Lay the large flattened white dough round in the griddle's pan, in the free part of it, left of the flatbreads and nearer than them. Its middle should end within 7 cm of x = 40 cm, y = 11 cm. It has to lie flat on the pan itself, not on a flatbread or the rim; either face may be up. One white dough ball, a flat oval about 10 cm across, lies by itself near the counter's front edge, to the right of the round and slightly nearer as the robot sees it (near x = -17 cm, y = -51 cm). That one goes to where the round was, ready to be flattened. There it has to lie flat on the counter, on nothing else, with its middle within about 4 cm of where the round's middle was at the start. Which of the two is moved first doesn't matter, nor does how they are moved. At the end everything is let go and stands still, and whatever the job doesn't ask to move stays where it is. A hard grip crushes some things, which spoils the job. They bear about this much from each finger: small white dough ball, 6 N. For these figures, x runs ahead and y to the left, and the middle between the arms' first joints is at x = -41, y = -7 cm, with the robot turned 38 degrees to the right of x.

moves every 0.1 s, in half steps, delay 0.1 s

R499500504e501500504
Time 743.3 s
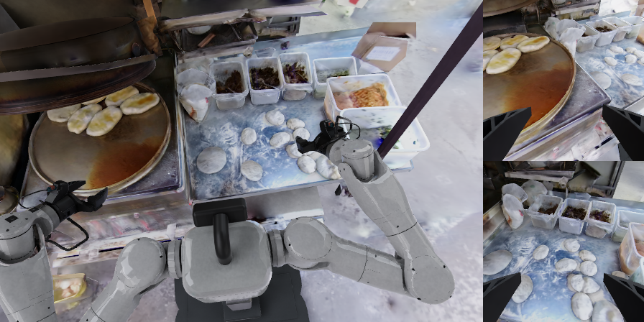C560 R556705396471557576593499537089e609690280 L383705350526558577595499469090e394698232

R496500515499498502500e504502516
R490502530500494506500e510504534
R484506545499492510500e513506551
R476512558497492512500e513508570
R468518572497490512500e512508586
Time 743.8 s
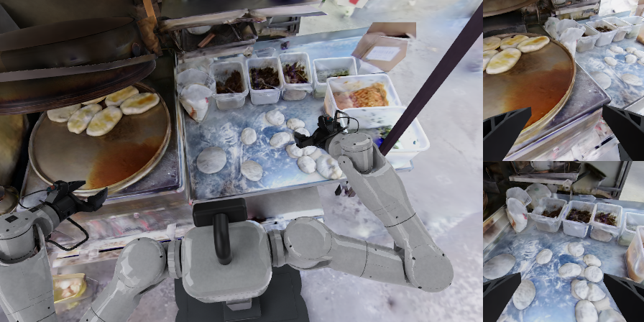C560 R554706403465556575592503540089e610691288 L383705350526558577595499469090e394698232

R458528582494486513500e507510599
R448544588491484512500e499514612
R436556593489484510500e491516620
R421568593490484508500e479516625
R408580589491482504500e466516628
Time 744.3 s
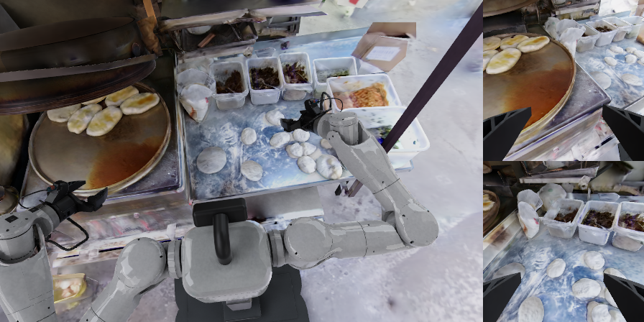C560 R541715424451556567585514550089e610694314 L383705350526558577595499469090e394698232

R397596582488482499500e452520628
R387604574488480497500e439520627
R378612561489478493500e427520619
R375616550490478489500e417522610
R372614536491478487500e407520600
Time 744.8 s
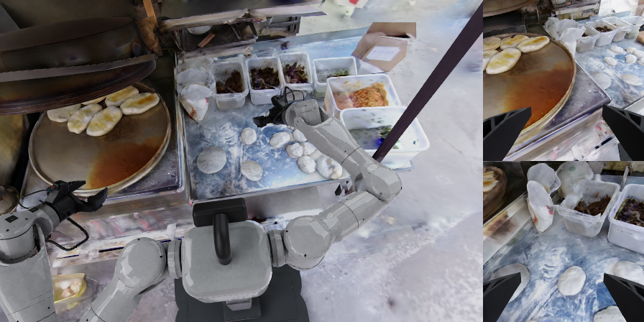C560 R515739443443563553576516563089e596698344 L383705350526558577595499469090e394698232

R376612523494478484500e403518586
R382604514498478483500e402518573
R389594506500478484500e403516561
R401584499500478484500e407514548
R413570493502480484500e414512537
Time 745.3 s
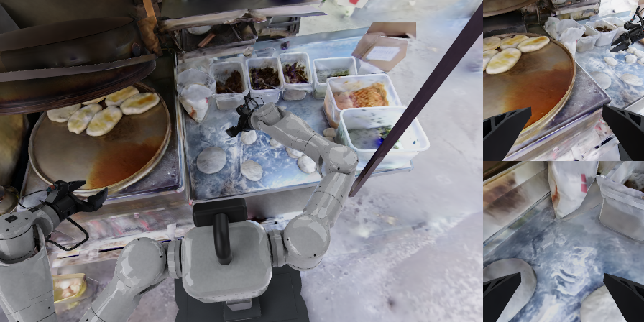C560 R485764448443572540564508576089e573702363 L383705350526558577595499469090e394698232

R425558493504484486500e426510528
R440544492503486488500e439508519
R456532494503490490500e453506512
R474518497502494494500e473504507
R490510497e489502503
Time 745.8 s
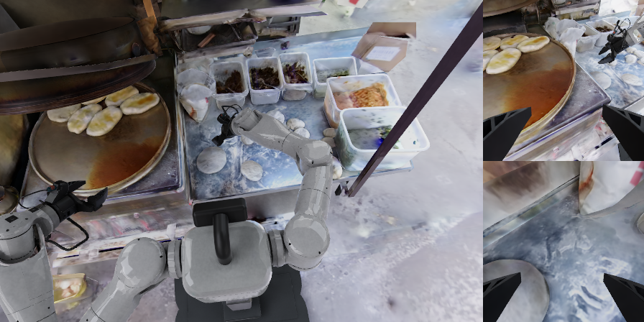C560 R470776446446576535554500584089e558704369 L383705350526558577595499469090e394698232

R500504500
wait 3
L501500502e498500501
L505504512500502500500e490500508
L511508528502506501500e479500517
L518512542502510499500e468502527
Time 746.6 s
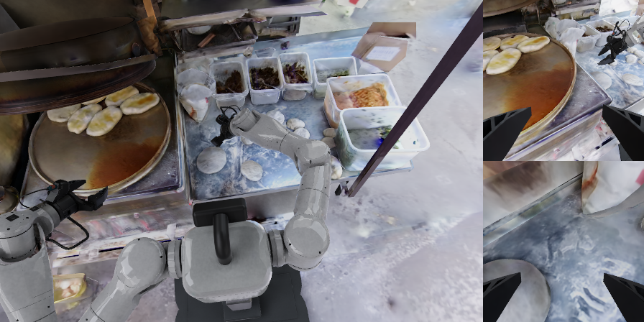C560 R469776446446577535554500584089e556705369 L384706351526558577595499468090e393698233

L525514552502512499500e459502537
L533516565502514501500e453500545
L545520574502516501500e448500556
L555526581500518500500e443498568
L566530586500518500500e442496578
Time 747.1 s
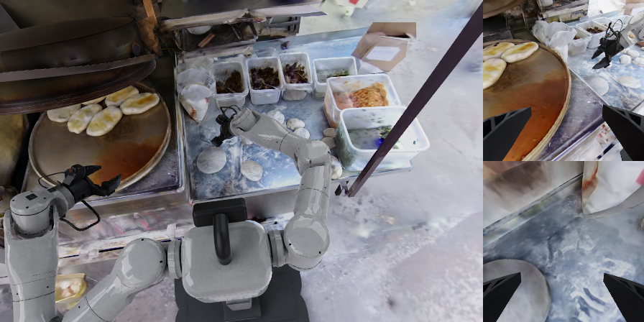C560 R469776446446577535554500584089e556705369 L391710367535557575591500458090e382698244

L580534589499520502500e443494588
L592540589499522504500e447490600
L605544588498524506500e452486609
L613550582496524507500e458482617
L622556572495522509500e469476624
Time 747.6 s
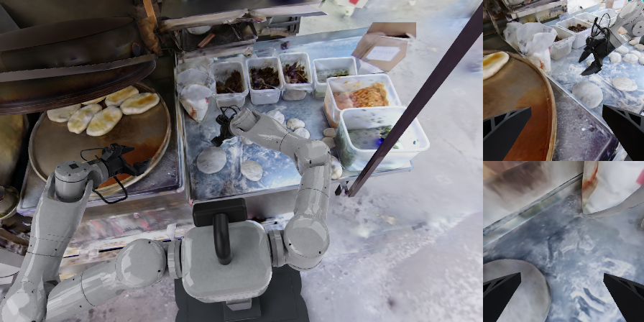C560 R469776446446577535554500584089e556705369 L412720389544559568582503444090e370695267

L628562563494522513500e480472629
L632574550493522517500e491470634
L631582537493522519500e505466636
L624582525494522523500e518460633
L614582516497520526500e532456630
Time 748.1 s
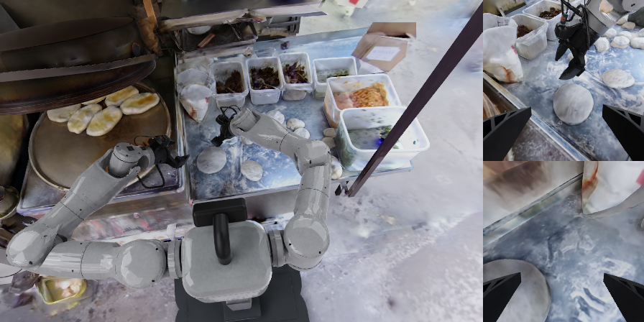C560 R469776446446577535554500584089e556705369 L442738403546568557571510430090e367688299

L602586506499520529500e546456624
L588590496500518533500e557454619
L570588492503518536500e568454611
L555586488504518538500e577456601
L538578489508516539500e584458591
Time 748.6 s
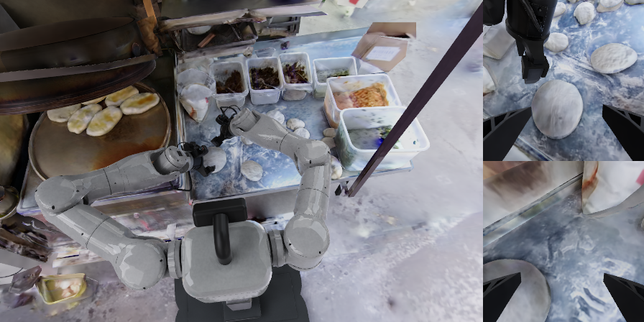C560 R469776446446577535554500584089e556705369 L464759404534578552555529421090e380678328

L525570490511516538500e590460580
L510562492513514539500e592462568
L499550498514514539500e594466558
L493540502517514538500e593470547
L488530507518514534500e589474538
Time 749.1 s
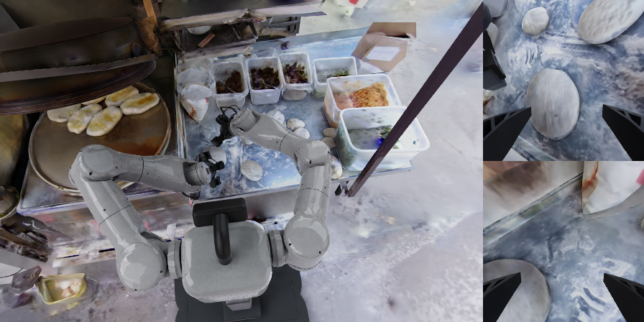C560 R469776446446577535554500584089e556705369 L467775402513580558532552421090e401669346

L485520509517514531500e581478530
L482510512517512529500e575482522
L484504514516510525500e568486516
L486502513515508521500e559488512
L491498512512508516500e545492508
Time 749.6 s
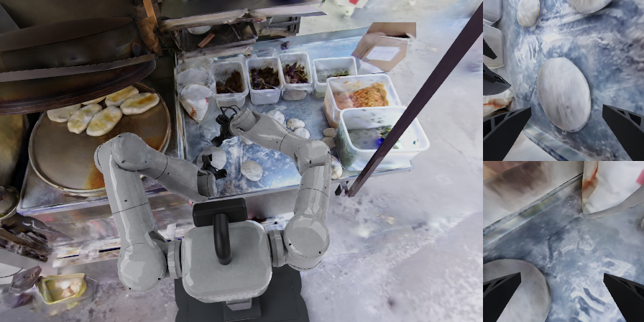C560 R469776446446577535554500584089e556705369 L463779405501572569509569428090e420664352

L494498509507506512500e532494504
L496496507506504508500e520496501
L497496505e510498501
hold
hold
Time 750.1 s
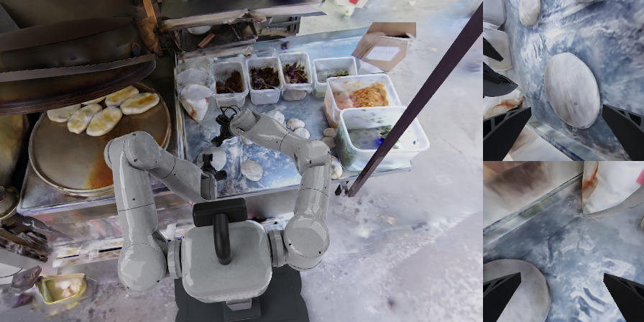C560 R469776446446577535554500584089e556705369 L462778407498568573501573432090e426663353

hold
hold
R494510498500500500460 L500508500500500500460
R488520497500500500460 L500516500500500500460
R485528496500500500460 L500522500500500500474
R485530496500500500460 L502522501500500500493
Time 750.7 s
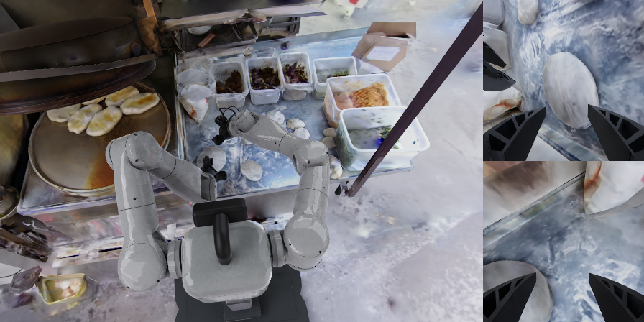C560 R467778446446577535554500584051e555706370 L461780407498568573502573432054e427664354

R486528496500500500460 L502520501
R490522497500500500471 L500514500
R490522497501500498489 L500514500
R488524497 L501516502
R485528496 L502518501
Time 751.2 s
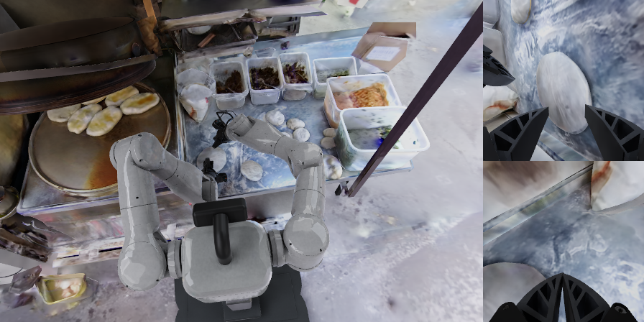C560 R464784445446577535554500584000e551709370 L461784407498568573502573432051e427668356

R486528496 L500518500
R490530497 L500518500
R492530498 L500518500
R496528499 L502516501
R499524498 L502514501
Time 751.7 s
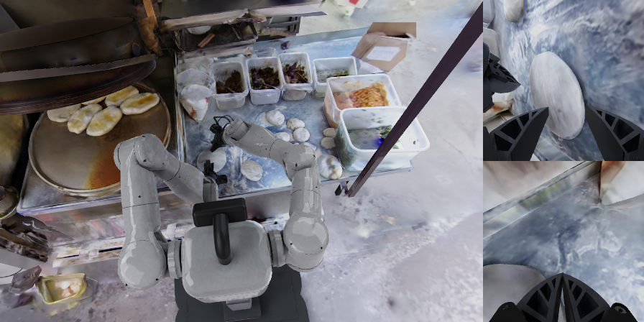C560 R461791444446577535554500584000e547712369 L462788406498568573502573432051e428671357

R501524498 L501512502
R501516498 L499510510
R501508498 L499506518
L499504520
L499504518
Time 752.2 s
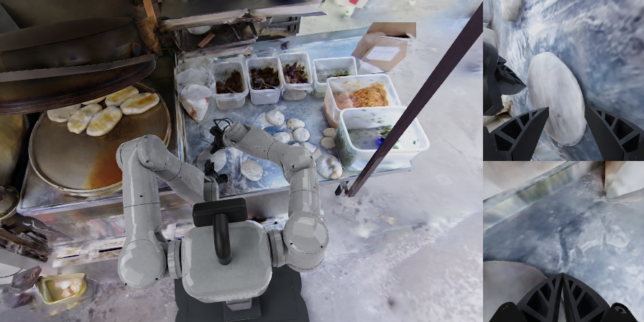C560 R461794444446577535554500584000e546714369 L462790409498568573502573432050e429673358

L499502518
L497502518
L497494520504500499500
L496488522510500501500
L498478522518500501490
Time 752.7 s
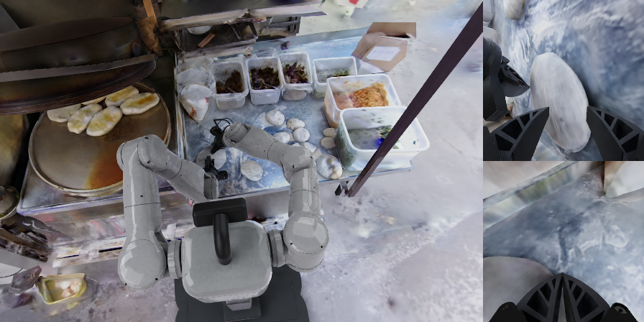C560 R461794444446577535554500584000e546714369 L462789413498567574502574433050e429674358

L501474519523500500490
L499476510523500500486
L500480506522500502491
L500480506520500501487
L500482506520500501491
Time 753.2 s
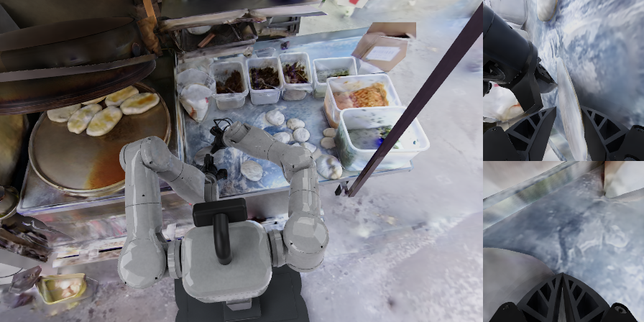C560 R461794444446577535554500584000e546714369 L461782418498550586501586450032e430677359

L499490504513500499471
L501502498502500499475
L500500500500500500488
L499498502500500500495
hold
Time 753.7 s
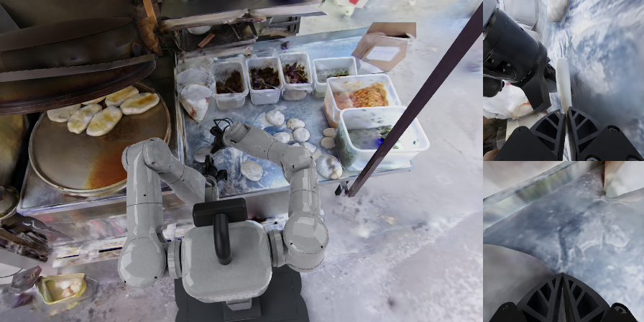C560 R461794444446577535554500584000e546714369 L461781418498544590501590456005e430679359

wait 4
R507490504 L500492500
R514480508 L501486498502500501496
R520474511 L501482498
R517478513 L500486500
R515478512 L500488500
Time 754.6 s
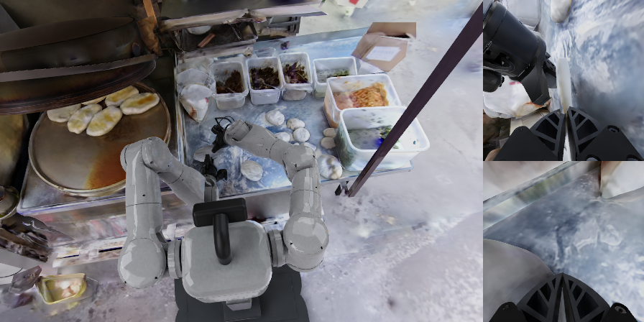C560 R463792444446577534553500585000e548712369 L461778418498544590501590456004e430678359

R515474512 L501490498502500501496
R519472515 L501490498
R517474515 L501492496
R515478512 L501492498
R511478511 L501494498502498499496
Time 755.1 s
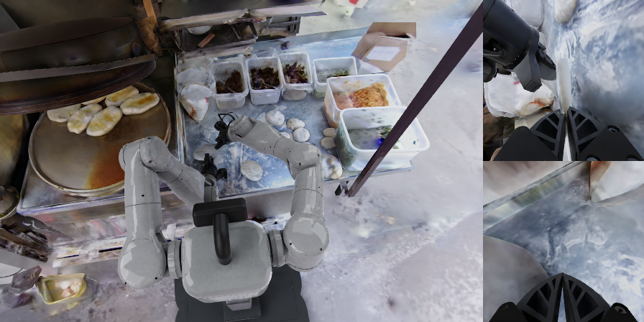C560 R467788446446577534553500585000e551710370 L461776418498543590501590457004e429676358

R511480511 L501494498
R508484510
R508486510 L501498498
R508484508 L501494498
R510482511 L501494498
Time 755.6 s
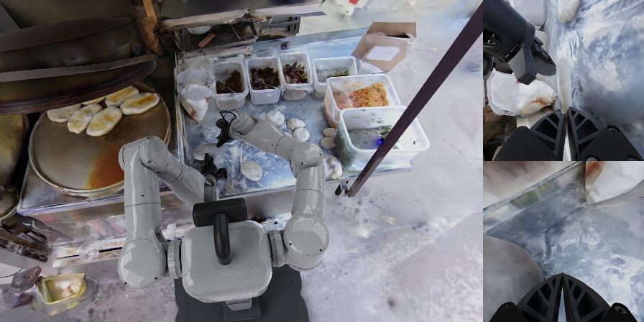C560 R469785447446577534553500585000e552708370 L461775418498542591501591458004e429676358

R510484511 L501496498
R508486510 L501496498
R508486508 L501496498
R508486508
R506486508 L500498500
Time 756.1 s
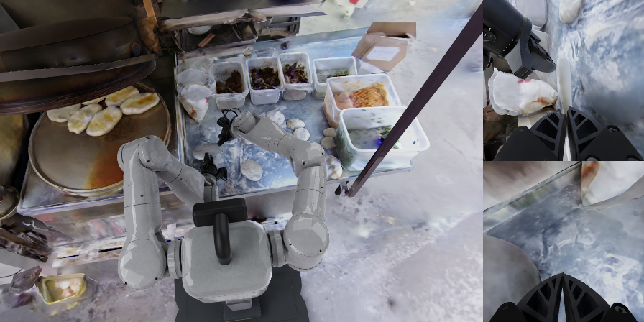C560 R470783448446577534553500585000e553707370 L461774418498542591501591458004e429675358

R506486510 L501498498
R506486508 L501496498
R508488510
R508488510 L500496500502500501497e510494501
R508486510 Le510494501
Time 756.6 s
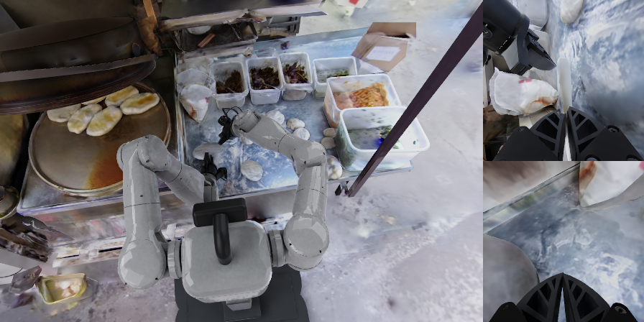C560 R471782448446577534553500585000e554706370 L461773417497542591502591458004e429674358

R510486511 L501496498
R510488511 L500496500
R506488508 L500496500
R504490507
R504492507
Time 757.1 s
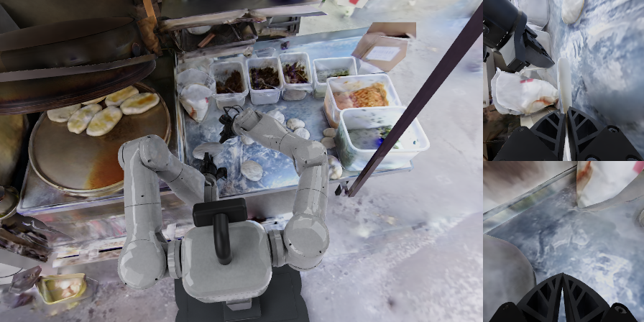C560 R472780449446577534553500585000e555706370 L461772417498541591501591459004e430673358

R502492507
R502492507
R502492507
R503494505
R503496503
R501498502
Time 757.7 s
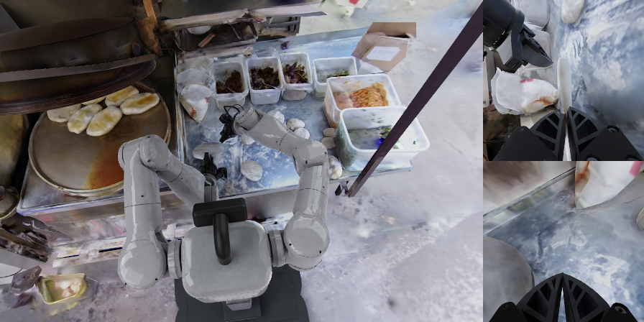C560 R473780449446577534554500584000e555705370 L461772417497541591501591459004e430673358

hold
R509500496500498500500e507498498
R535504486500494494500e529492493
R574510470499490487500e557484486
R607516450498486483500e583478475
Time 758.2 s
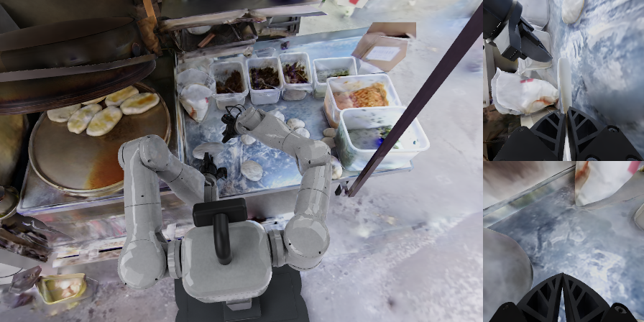C560 R477779448447578533551498586000e559704368 L461772417497541591501591459004e430673358

R629520427495482480500e601472463
R637520406493482481500e609472448
R635520389490482483500e608472436
R624520378490484485500e602476428
R603514376489486489500e588480426
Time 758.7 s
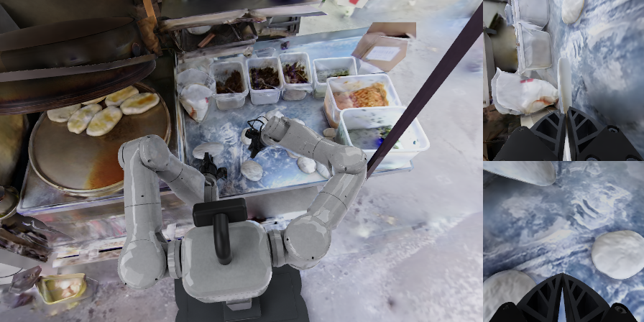C560 R508783427456587522536495593000e583698357 L461772417497541591501591459004e430673358

R578510384487488493500e570486430
R555506409491490495500e550492443
R530504442495494497500e531496463
R513502474e512498485
R503502490
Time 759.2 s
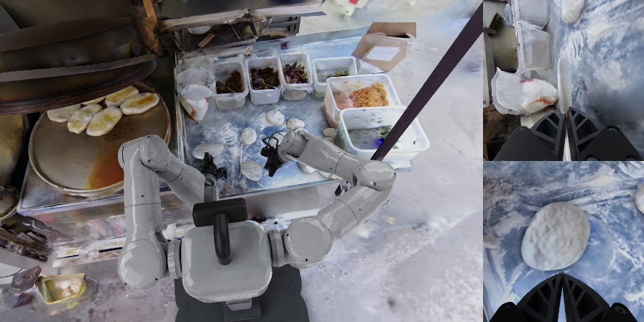C560 R523785406460591512528499596000e597695344 L461772417497541591501591459004e430673358

R502504494
R502504494
R501504496
R501502496
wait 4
L498490501e497490497
L495462509e489464487
L493424517e478434473
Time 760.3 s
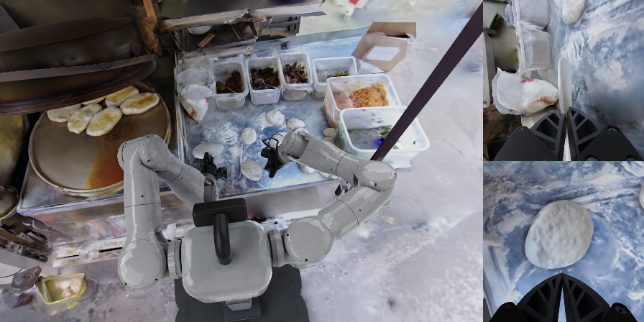C560 R523785405460591512528500596000e597695344 L461771417498542591501591459004e429671356

L495388519502498501497e470408457
L496368514e466396441
L503362503e467398431
L505372495e470410428
L506396491505502497497e476430436
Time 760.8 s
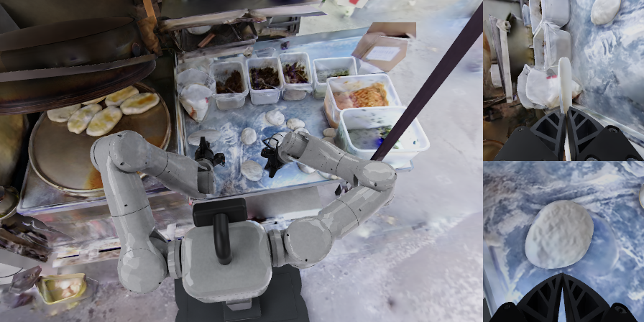C560 R523785405460591512528500596000e597695344 L461745419496542591501591458004e423651346

L504432493e483456454
L501468496e491480479
L501492498
hold
hold
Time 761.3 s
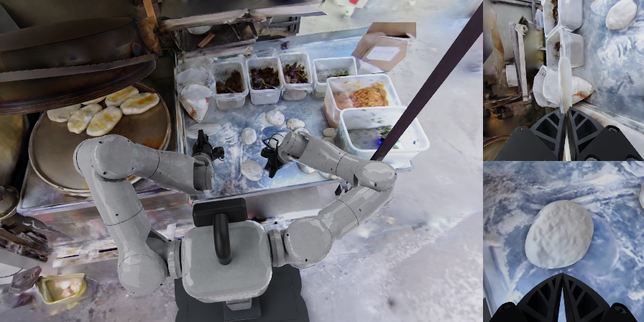C560 R523785405460591512528500596000e597695344 L461734417498540591501591460004e420643338

hold
L492498506e497498497
L473490524503496497497e489498495
L445474552511490490497e478500490
L412460576516486488497e468500487
L377452587518484486497e460500481
L345442591522482487497e452502477
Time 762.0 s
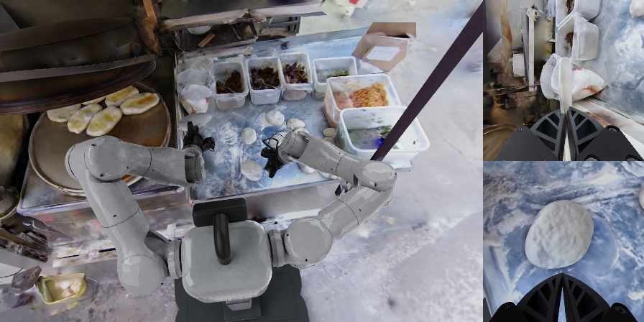C560 R523785405460591512528500596000e597695344 L449729428495535594511593466004e415643335

L313436587523482490497e447504474
L288436572525484492497e442506468
L267438550521486497497e439510463
L254450524516488502497e437512458
L249460493511490507497e437516456
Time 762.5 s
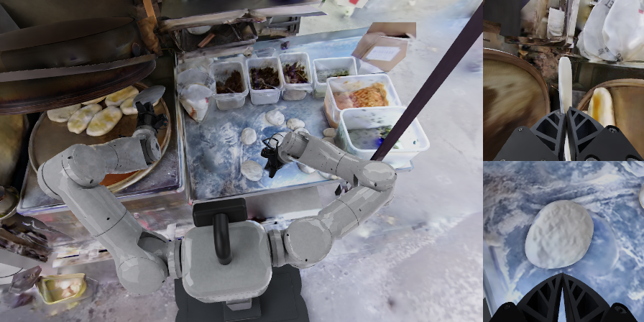C560 R523785405460591512528500596000e597695344 L401715445487517598521597486004e402644328

L253480463504494509497e440518455
L267500436497496512497e444522454
L282520411488496513497e448524455
L308538391482498512497e452524456
L333548381478500511497e457524458
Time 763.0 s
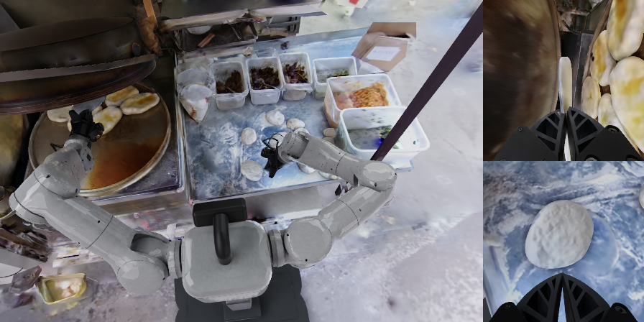C560 R523785405460591512528500596000e597695344 L346715432485519597513598483004e388649317

L359558378475500510497e463524461
L386558383474500505497e469522467
L415550399476502504497e476518473
L440538422482500504497e484514481
L463522453489500501497e490508489
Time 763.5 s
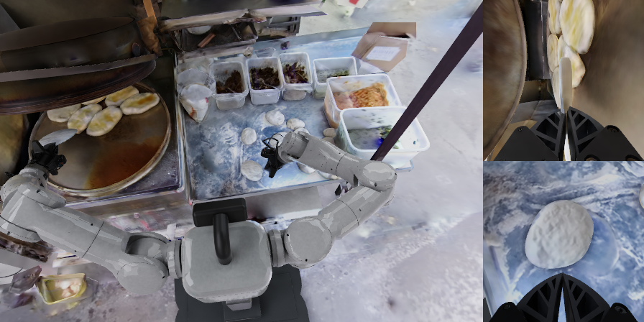C560 R523785405460591512528500596000e597695344 L318729404485538591507592463004e380655309

L485508479e495504495
L493498496
hold
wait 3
L500512500
L500524500
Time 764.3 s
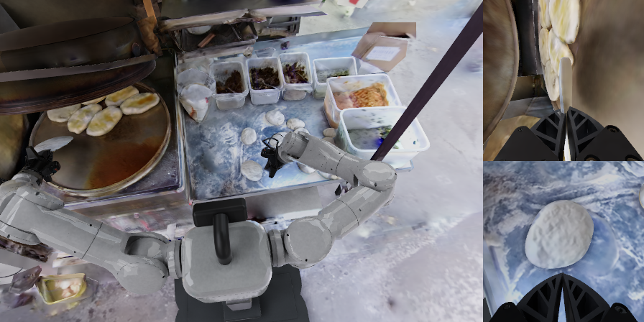C560 R523785405460591512528500596000e597695344 L314731400485541590507591460004e379656308

L501530498
L499528496494500498514
L500528494486500498511
L502524494480500497526
L502518494478500496519
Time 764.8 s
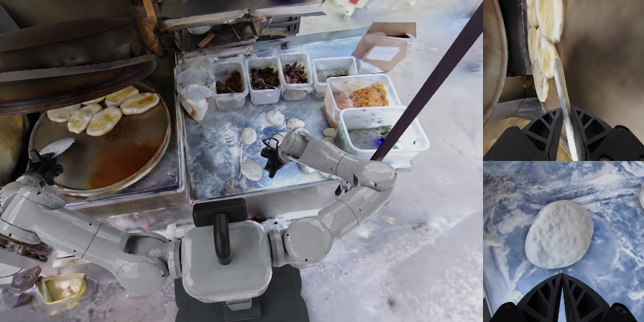C560 R523785405460591512528500596000e597695344 L315738399486547587508588454018e378658310

L502516494478500498522
L502518492478500498512
L503520490478500498512
L501520490478500498507
L503512482486500498500
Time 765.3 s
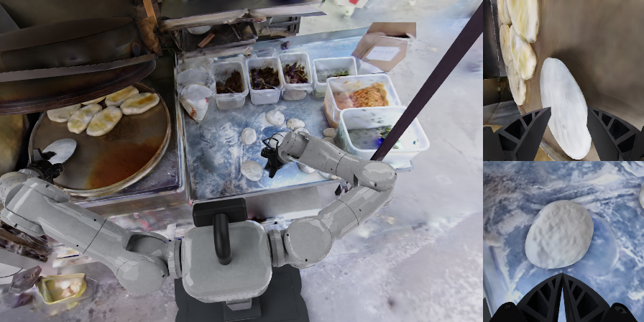C560 R523785405460591512528500596000e597695344 L315743396487564576511577437047e381656313

L504504476
L506502470
L505502481
L503492482e499490479
L504484478e500484475
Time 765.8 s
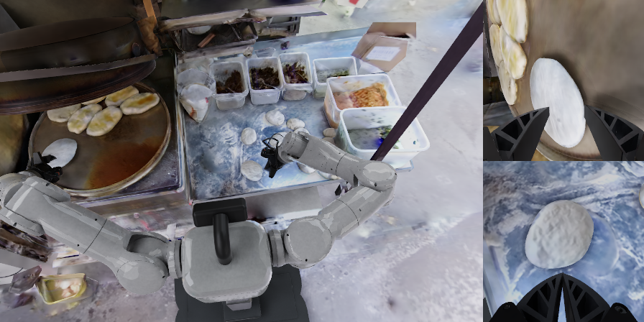C560 R523785405460591512528500596000e597695344 L316743392488567573511574434049e382654312

L504480476
L506482479
L504478485
L504476485
L502476484
